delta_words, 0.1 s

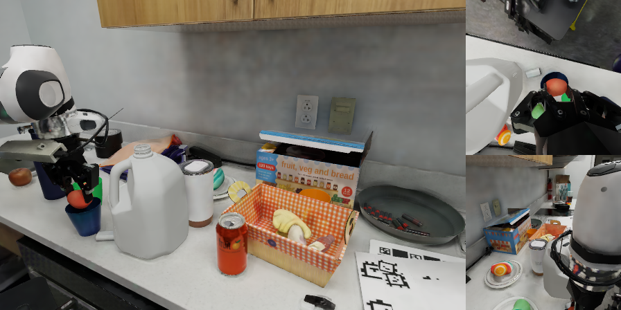R -381 344 581, 2 100 5, -97 0 25, 48. Camera 448, 0 38 93, 100 1 0

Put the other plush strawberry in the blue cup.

R down 12 away 6 tipaway 1 close 40
